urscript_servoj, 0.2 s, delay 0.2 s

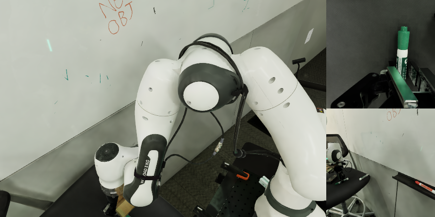R joints 16 42 9 -124 -20 166 47, 454 254 -93, -3 2 -100, 10 100 2, 24. Camera 52 539 894, 42 -58 -70, -81 -59 0
servoj([0.2866, 0.7408, 0.1508, -2.1667, -0.3514, 2.8916, 0.8282])
rq_move(184)

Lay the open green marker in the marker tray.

servoj([0.2630, 0.6026, 0.1765, -2.2317, -0.3525, 2.8288, 0.8074])
rq_move(153)
